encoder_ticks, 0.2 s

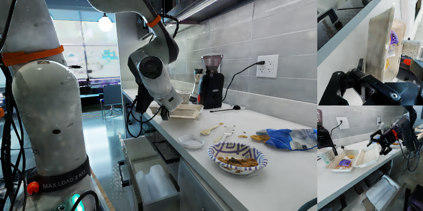R joints -3 -11 16 -158 125 149 -56, 461 151 90, 61 54 -58, 42 40 81, 82. Camera -13 -449 290, 55 80 -24, 82 -58 -4
2014,1918,2231,255,3466,3743,1413,82

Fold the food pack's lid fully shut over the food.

2024,1891,2233,241,3436,3760,1461,83
